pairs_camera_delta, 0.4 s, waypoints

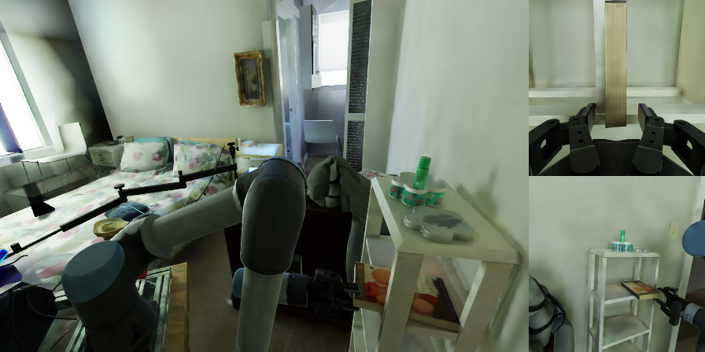R 214 295 584, 97 1 -26, -9 -92 -37, 49. Camera 562, -9 -92 -37

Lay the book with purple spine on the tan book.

position x=+27 y=-1 z=-6 rotation rx=+0.0 ry=+0.3 rz=-0.4 grip=-40
